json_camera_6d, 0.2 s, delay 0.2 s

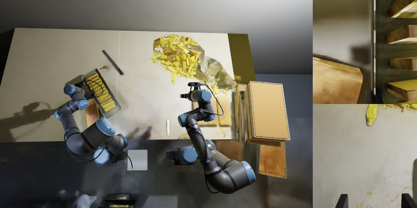R 225 -59 1318, -17 -5 98, 99 2 17, 63. L -543 -57 1507, 17 12 98, 82 -57 -8, 5. Camera 1566, 6 -28 -96
{"right": {"position": [0.225, -0.059, 1.318], "rotation": [0.024, -0.999, -0.048, 0.985, 0.015, 0.169], "gripper": 0.063}, "left": {"position": [-0.543, -0.057, 1.507], "rotation": [-0.550, -0.812, 0.195, 0.817, -0.572, -0.077], "gripper": 0.005}}

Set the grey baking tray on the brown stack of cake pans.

{"right": {"position": [0.210, -0.064, 1.335], "rotation": [0.026, -1.000, -0.016, 0.983, 0.022, 0.184], "gripper": 0.056}, "left": {"position": [-0.513, -0.061, 1.511], "rotation": [-0.499, -0.840, 0.212, 0.847, -0.525, -0.085], "gripper": 0.000}}
